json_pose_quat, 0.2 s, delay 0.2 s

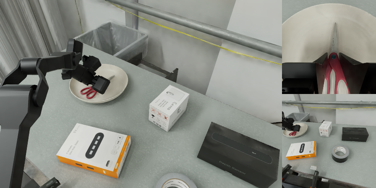R 536 281 22, 58 -2 -81, -4 -100 0, 21. Camera 110 -232 581, 60 40 -70, 56 -83 0
{"arm": {"position": [0.536, 0.281, 0.022], "rotation": [0.005, 0.952, -0.017, 0.306], "gripper": 0.021}}

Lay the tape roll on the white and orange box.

{"arm": {"position": [0.535, 0.280, 0.028], "gripper": 0.037}}
